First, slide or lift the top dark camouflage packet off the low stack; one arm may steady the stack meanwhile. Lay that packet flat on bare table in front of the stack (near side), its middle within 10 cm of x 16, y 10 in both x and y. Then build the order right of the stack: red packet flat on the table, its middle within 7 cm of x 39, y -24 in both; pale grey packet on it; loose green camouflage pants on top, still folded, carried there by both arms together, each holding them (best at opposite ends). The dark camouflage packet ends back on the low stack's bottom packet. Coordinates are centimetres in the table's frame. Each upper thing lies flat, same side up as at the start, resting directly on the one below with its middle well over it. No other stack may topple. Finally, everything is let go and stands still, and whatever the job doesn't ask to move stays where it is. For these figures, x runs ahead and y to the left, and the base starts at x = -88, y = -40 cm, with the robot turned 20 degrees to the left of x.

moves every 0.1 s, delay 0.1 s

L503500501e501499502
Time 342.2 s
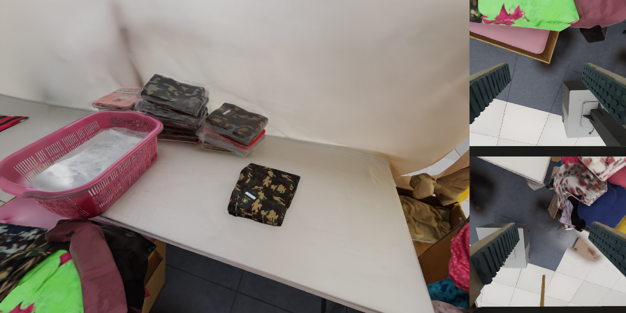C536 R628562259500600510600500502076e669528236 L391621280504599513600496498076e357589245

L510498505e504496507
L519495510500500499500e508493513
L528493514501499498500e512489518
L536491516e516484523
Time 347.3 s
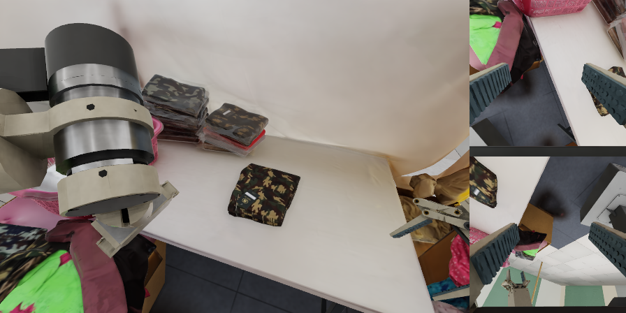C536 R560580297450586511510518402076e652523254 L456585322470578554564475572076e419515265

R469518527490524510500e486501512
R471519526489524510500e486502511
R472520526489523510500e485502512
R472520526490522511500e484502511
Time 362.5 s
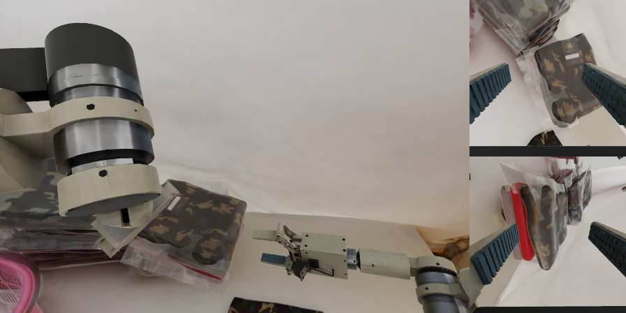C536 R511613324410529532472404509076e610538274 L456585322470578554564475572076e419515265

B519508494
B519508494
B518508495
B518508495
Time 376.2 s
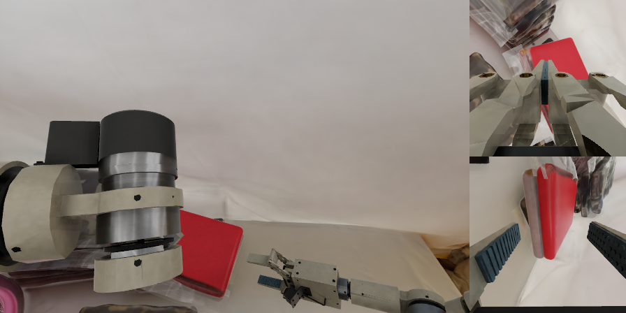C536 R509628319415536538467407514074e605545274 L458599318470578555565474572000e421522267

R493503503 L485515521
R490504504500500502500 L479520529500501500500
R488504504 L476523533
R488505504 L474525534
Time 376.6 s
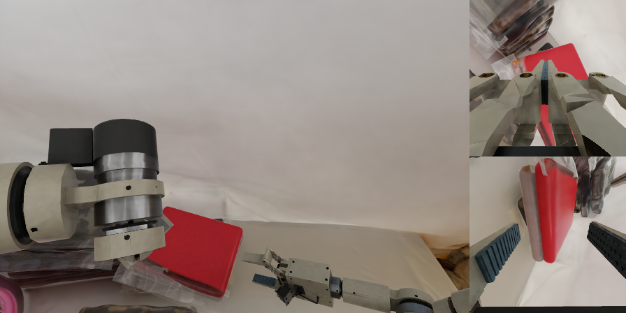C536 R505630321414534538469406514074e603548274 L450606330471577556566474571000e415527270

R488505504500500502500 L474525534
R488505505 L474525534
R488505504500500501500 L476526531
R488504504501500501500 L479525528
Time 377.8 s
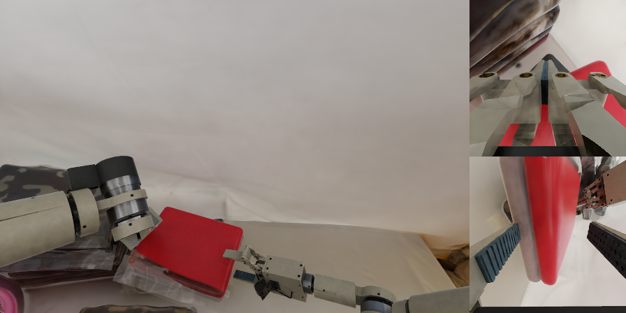C536 R495634325413532539471405513074e594556272 L439631349470577556566474571000e413546272

L512499493
L512498494
L513498494
L512499494
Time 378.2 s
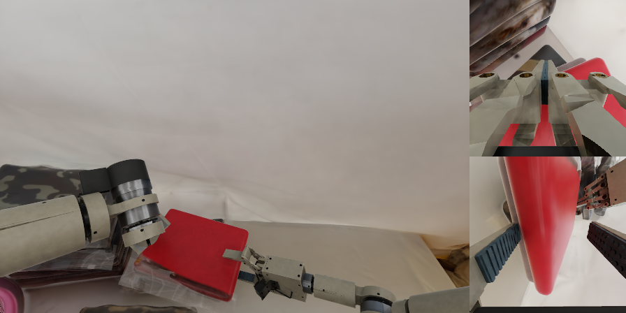C536 R495634325413532539471405513074e594557272 L444631346470577556566474571000e417546271

R501500500500500501500 L511498494
R501500499 L510498495
R503499499501501503491 L504497498
R505497498502500504491 L500495500
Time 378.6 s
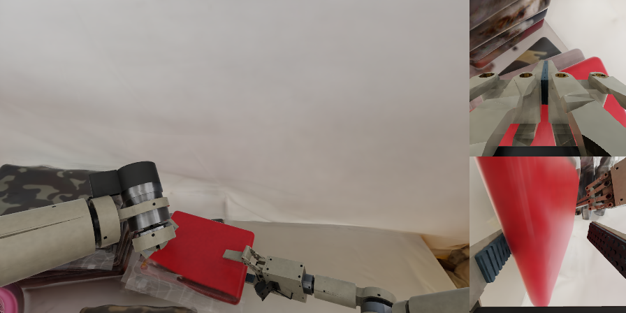C536 R495633325413529539474404512073e595558272 L447630344470578556566474571000e419545270

R506498497502500504481 L497493502
R507498498502500505486 L496492502
R506500497502500505477 L497489502
R505501497501500505484 L497486502
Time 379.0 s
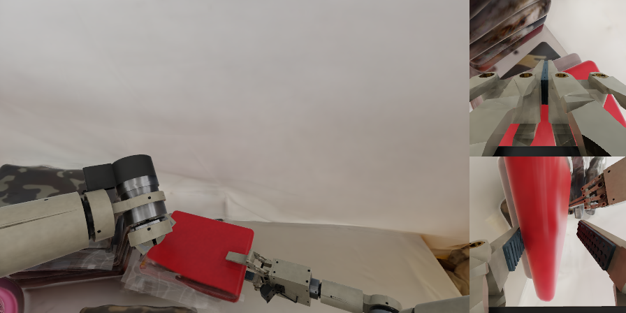C536 R498632324411522540480402509051e598562271 L446626345470578556565474571000e418543271

R505501498502500505475 L498483500
R505502498502500505484 L500481498
R504501498502500504475 L506477486
R503500499501500503481 L511474476
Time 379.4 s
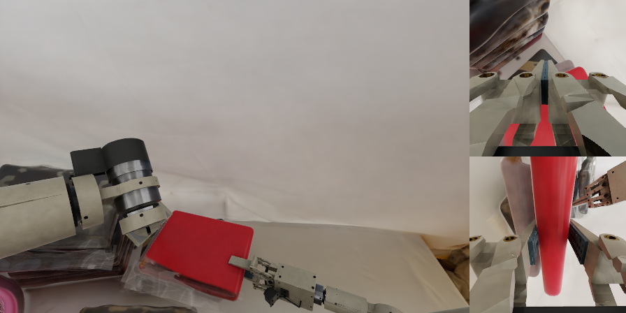C536 R499632323410514541487401506029e599567270 L447617342470578555565474571000e417537271

R502495499501500503477 L517471467
R502491499501500503478 L521469461
R501484499501500503473 L521469462
R501478500501500503474 L520471463
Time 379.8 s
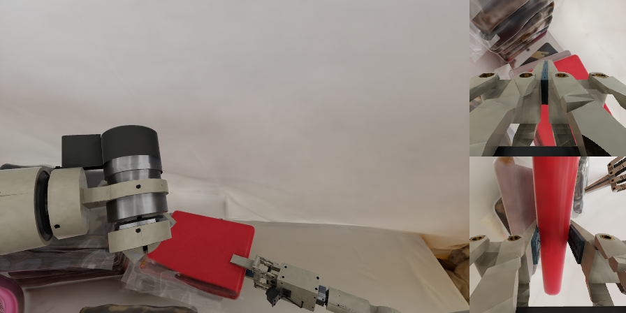C536 R500628323409510541491400505026e601567270 L454605326470578555565474571000e418527269

R501482501501500502474 L514479473
R501488500 L509487484
R501494500 L504494492
R501497500 L502498498
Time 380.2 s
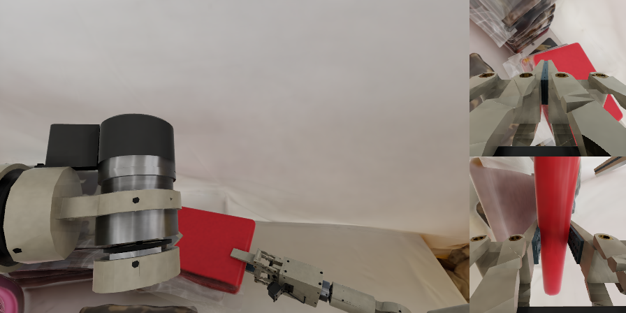C536 R500622323409508541493400504026e603563271 L459598318470578556566474571000e421522266

hold
hold
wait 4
R508500500
R516501500
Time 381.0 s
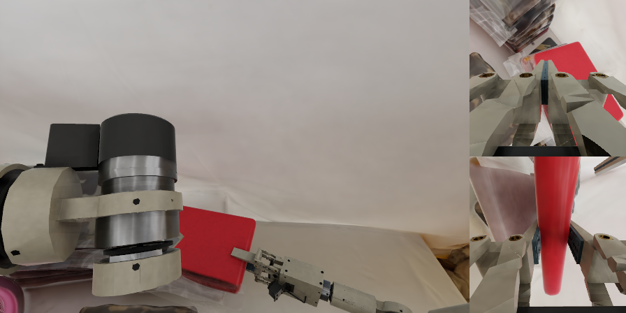C536 R501622322409508541493400504026e605562271 L459598317470578556565474571000e422522266

R532501501500502500490
R545501501
R552502502
R555502502500502499490
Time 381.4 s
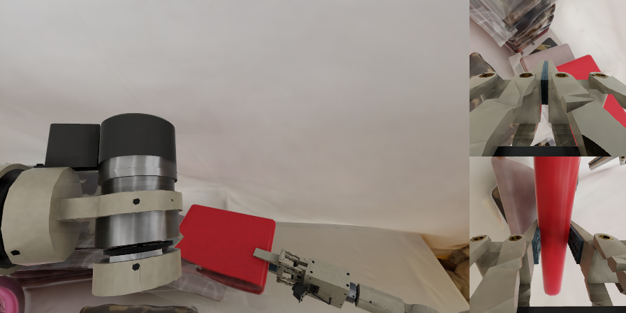C536 R519623322409508542493400503026e616561271 L459598317470578556566474571000e422522266

R555502502
R555502502500502499490
R554502502
R555501501499502500490
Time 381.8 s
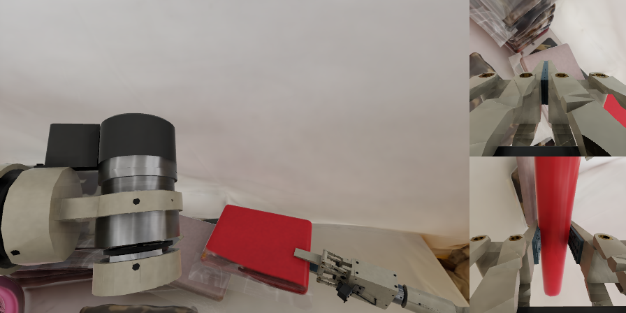C536 R542623323411509544492400504026e631559268 L459598317470578556566474571000e422522266

R549506502
R543510502499502499490
R528521500499501497490
R512530500499501497490
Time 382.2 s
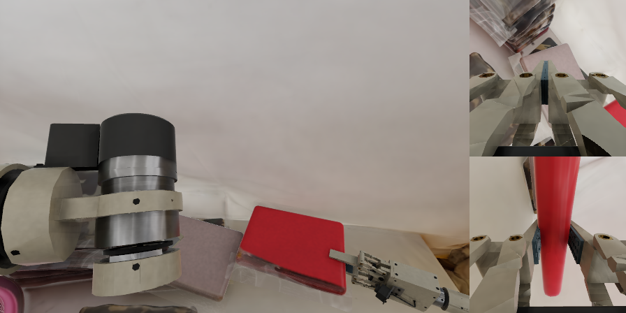C536 R560628324412511546490401505026e639561264 L459598317470578556566474571000e421522266

R504529500498500497490
R500525500498500497490
R499516500
R499509499499500499490
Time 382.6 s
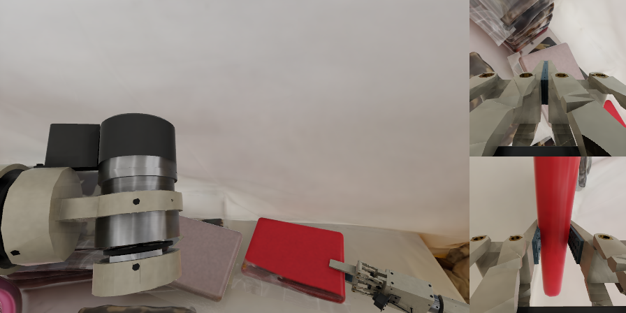C536 R561639324413515546486401506026e636566264 L459598317470578556566474571000e422521266

R500504500
hold
hold
hold
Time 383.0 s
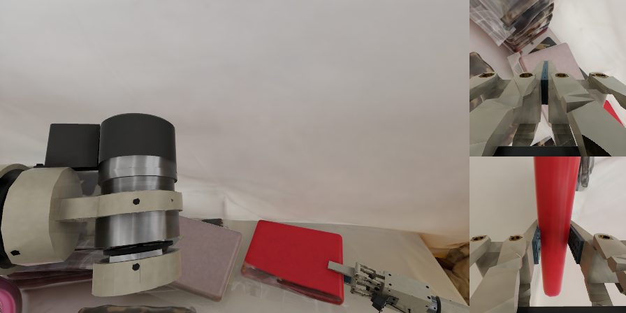C536 R561640324413516546485401507026e636567264 L459598317470578556566474571000e422521266

R499500500499500499490
R498499500498500498490
R497498501497500496514
R496499502497499494507
R494501504495499490526
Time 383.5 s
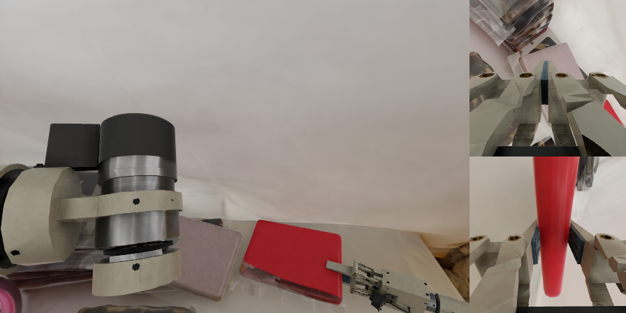C536 R560640324414523545480403511034e635560266 L459598317470578556566474571000e422522266

R492503504493500486519
R492503504492500484524
R493506504490499481512
R499504501492499484509
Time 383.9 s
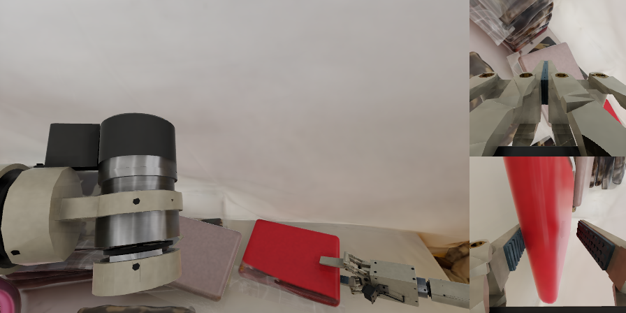C536 R557643326423550539456413524061e631546270 L459598317470578556566474571000e421521266

R505502497494500487500
R512502493495500490500
R516500491497500493500
R517492492499500497500
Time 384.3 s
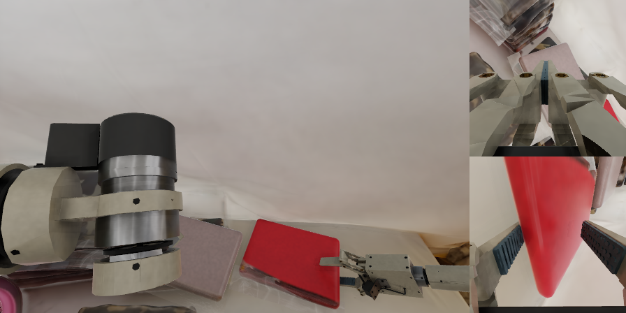C536 R561644323431564535444423530064e628534271 L459598317470578556566474571000e422521266

R516484492
R513473494501500502509
R508464496502500504509
R506472498502500503509
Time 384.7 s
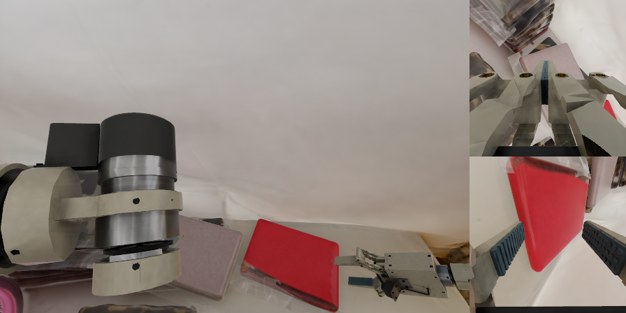C536 R566633320429561536446421528071e634527268 L459598317470578556566474571000e422521266

R504482499501500502505
R502491499
R501498500
hold
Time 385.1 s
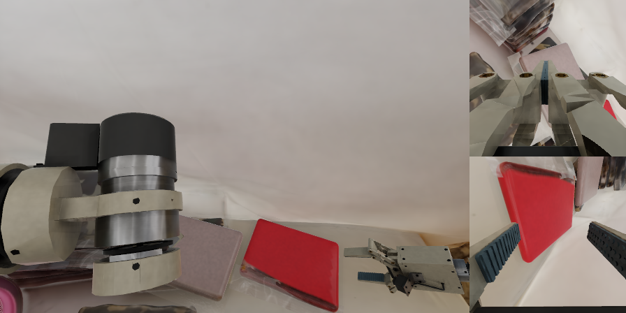C536 R567628320428559536448419527074e637523266 L459598317470578556566474571000e422521266

hold
R492500499
R485500499500501500500 L501500499500498498500
R470500498501501501500 L501500498500497498500
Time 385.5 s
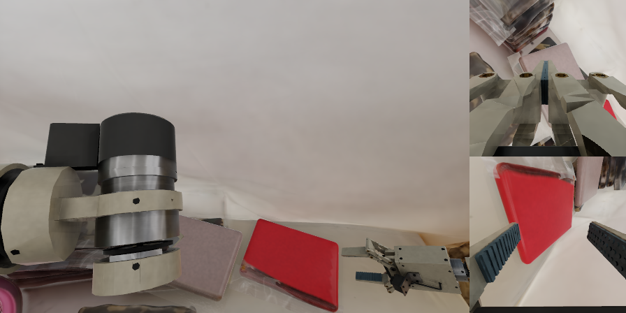C536 R564628320428559537448419528074e633523267 L459598317471578555564473572000e422521266

R457501498501501502500 L501499498501498499500
R451502497501501501500
R449502497501501501500
R448501497501501501500
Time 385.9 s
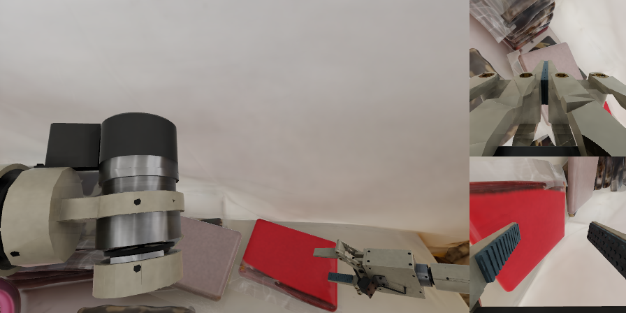C536 R544628320428556540451417528074e619524271 L459598317470578555563473573000e422521266

R449502497501501501500
R448502497501501501500
R450502497501501501500
R449501497501501501500
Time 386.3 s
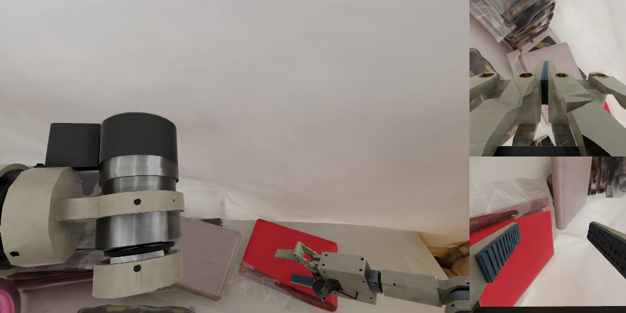C536 R522629320428554544454416528074e598526272 L459598317470578555563472573000e422521266

R448501497501501501500
R451502497501500501500
R453502496500500501500
R466501497500501501500
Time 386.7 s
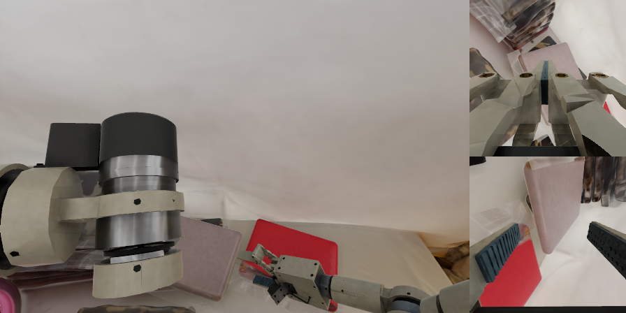C536 R501629320428552546456415528074e580529270 L459598317470578555563472573000e422521266

R479501498
R490501499
R498500499
hold
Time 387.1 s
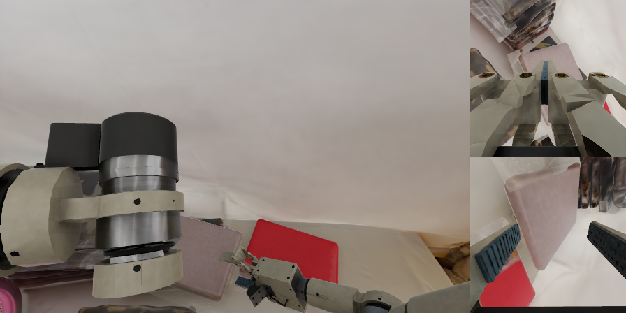C536 R495629320428552546457414528074e574531267 L459598317470578555563472573000e422522266

hold
R500502499 L496505505
R500504500 L493509510
R499507501501500501500 L486517518
R498509501 L480525525
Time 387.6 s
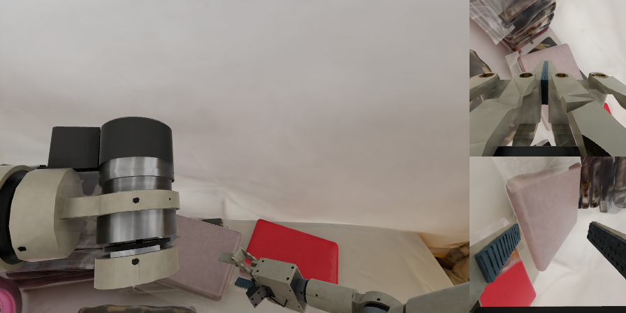C536 R495631320427551547457414528074e574533268 L456602322471578556563472573000e419525268

R498511500501500501500 L477529527499499500500
R498512500e506516504 L476530529
R499512500e507516504 L476530529
R499511501500500501500 L476531529
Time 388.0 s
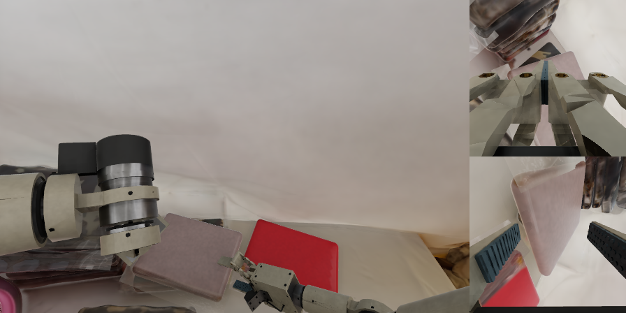C536 R494636320427549547459413527074e575539269 L446615334470578555562472573000e413533271

R498511501501499502500 L476531529
R498512501 L476531529
R497511501 L481529523
R495508502501500500500 L486527516
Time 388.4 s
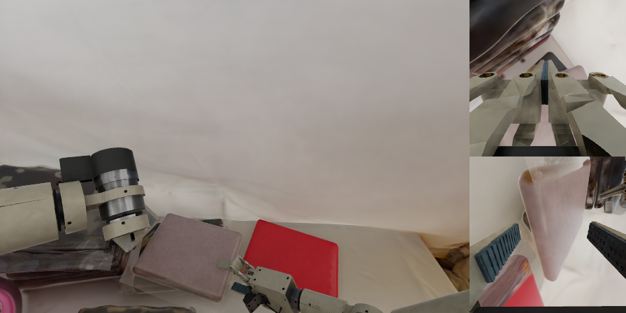C536 R493640321426547547460412526074e576545269 L437628347470578555562472573000e410542273

R494505503 L493524508
R492504504e503510500 L498522502
R492503504e504509501 L501519499
R494502504 L502517498
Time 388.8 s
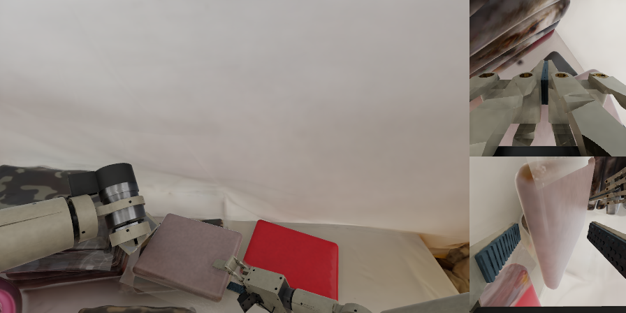C536 R490642323426547548460412525074e575549269 L436637349470578555562472573000e412549272

R496501503 L506510497
R498501501 L509504495
L510500495
L511498495
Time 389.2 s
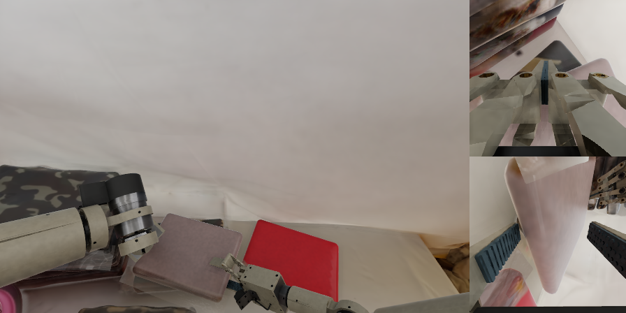C536 R488642324426547548460412525074e576550268 L439639347470578555562472573000e415551271

R500500499 L511498495
R500500499500500501500e508504503 L510497496
R502497498501500503492e513506504 L505496498
R505495497502500504492 L501496500
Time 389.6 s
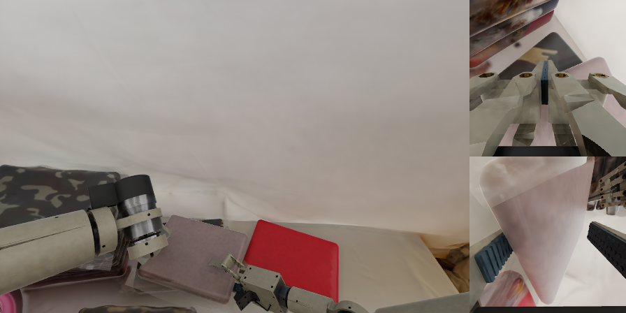C536 R489641323425545548462411524074e578551269 L443638345470578555562472573000e417550270

R506494496503500505483 L498494501
R506493496504500505487 L496493502
R506494497504500506479 L496490502
R506495497504500507485 L497488502
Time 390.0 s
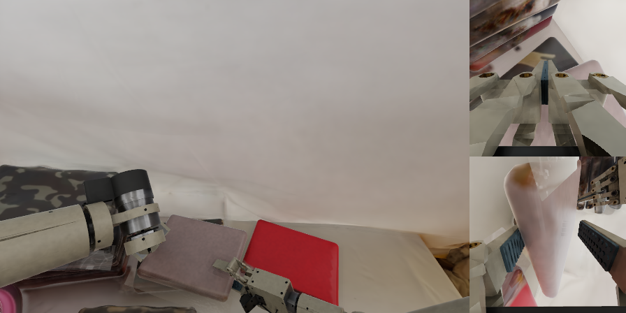C536 R491638322421536550470407519053e582554270 L441635346470578555562472573000e416548271

R506496496504500507476 L498485501
R506496497505500507484 L498482500
R505496498504501506477 L504478493
R505496498503501505484 L509475485
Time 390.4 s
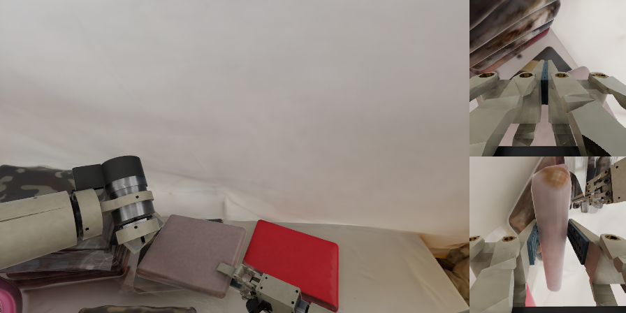C536 R493636320418524552480403513030e587560270 L442627344470578555562473574000e414542272

R503495499503500504478 L516470476
R502495500502500503480 L521466468
R502492501502500504473 L523464466
R502489501503501504474 L523464467
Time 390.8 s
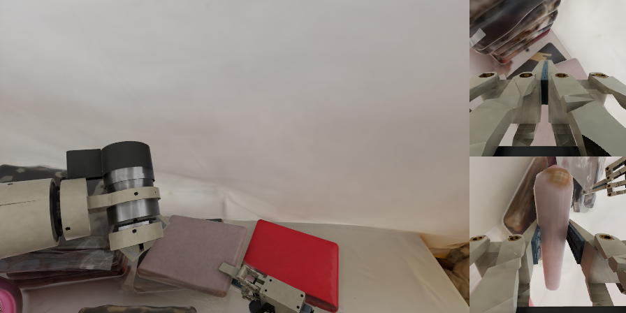C536 R493633320416517552486401509026e589563270 L450613331470578554562473574000e416532270

R502487501503501504475 L522466468
R501484500503500504490 L521467468
R502488501502500503490 L515477478
R502492501502501502490 L510485487
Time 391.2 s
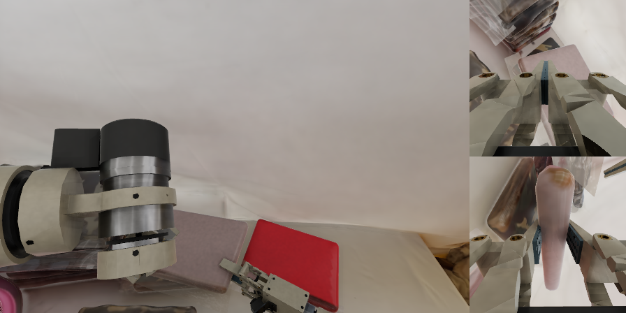C536 R494627320416510553492401506025e590563270 L458600318470578555562473574000e420523267

R501496501 L505493494
L501498499
hold
hold
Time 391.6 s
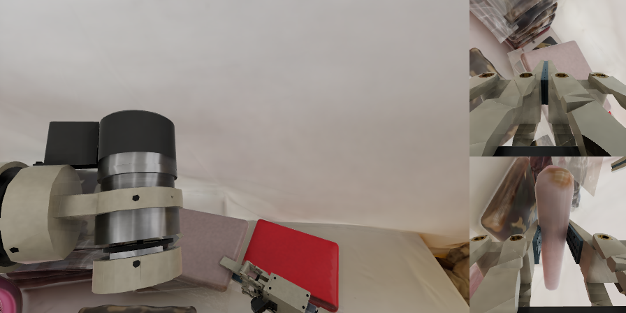C536 R494626320416509553493400505025e591563270 L459598317470578555562472573000e422522266

hold
hold
hold
hold
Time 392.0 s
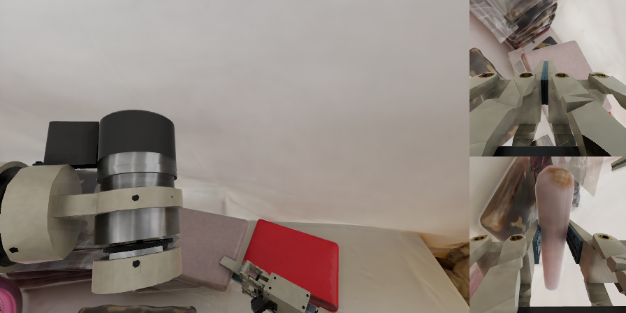C536 R494626320416509554493400505025e592563270 L459598317470578555562472573000e422521266

hold
R508500500
R516500500500499500490
R531500501500498500490
R543499501500498500490
R549500501500498499490
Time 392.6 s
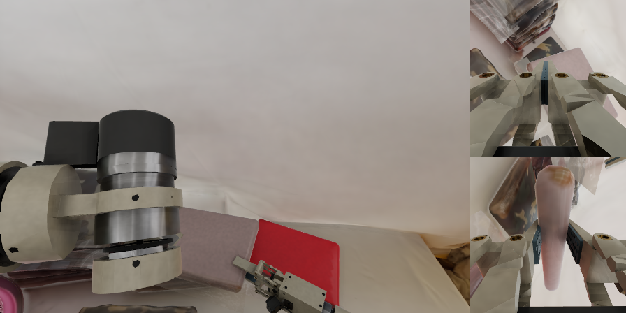C536 R506626320415509551492400504025e601562272 L459598317470578555562472573000e422521266

R551500501499498499490
R553500502499498500490
R553500502500497500490
R553501502
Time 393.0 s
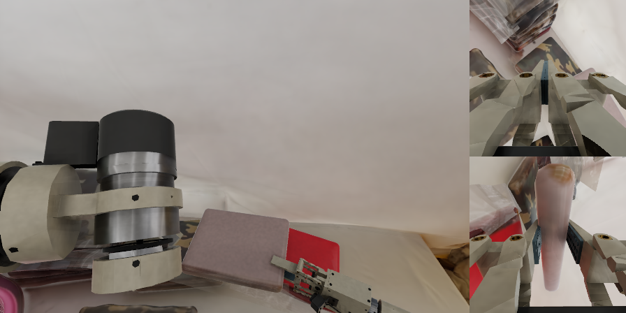C536 R529626320412509547492400504025e617559272 L459598317470578555562472573000e422521266

R551500501500498500490
R552500501500497500490
R552501501499498499490
R545503501499499498490
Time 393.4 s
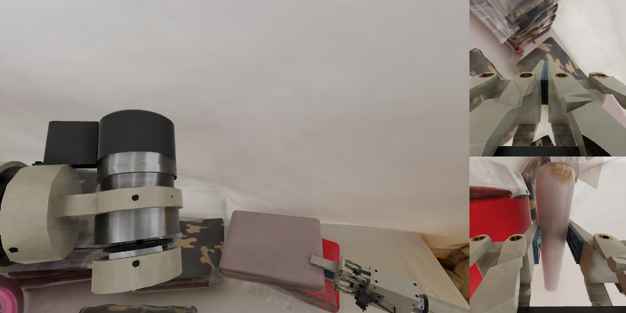C536 R551626320411510544491400504025e630557269 L459598317470578555562472573000e422521266

R539506501499499497490
R525512501498499496490
R511516501498499496490
R504512500
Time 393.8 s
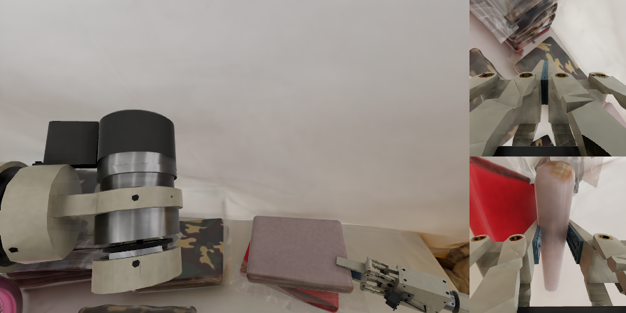C536 R563630320411516542486401506025e636557267 L459598317470578555562472573000e422521266

R501508500499500498490
R500504499
hold
hold
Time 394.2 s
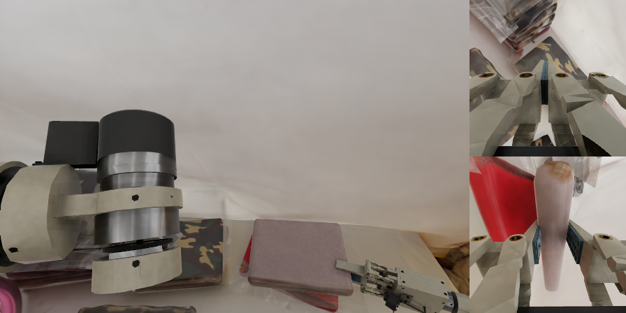C536 R563632320411517542484401506025e635557267 L459598317470578555562472573000e422521266

hold
R499500500
R498500500498500499490
R497500501497500496514
R496500502497500495507
R493501503495500491525
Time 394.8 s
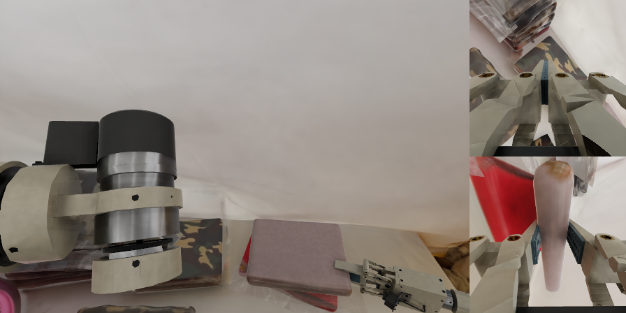C536 R562633320412523541479403510034e633551269 L459598317470578555562472573000e422521266

R491503503494500487519
R491503504493500483523
R492505504492500481512
R499504501493499484509
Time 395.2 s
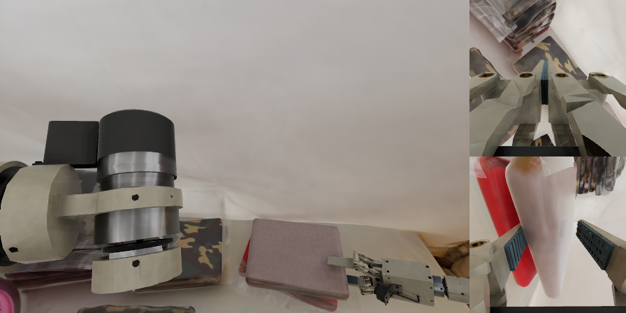C536 R559636322422550537455413522060e627537272 L459598317470578555562472573000e421521266

R505502498494499488500
R511501495496500491500
R515499493498500494500
R516492493499500497500
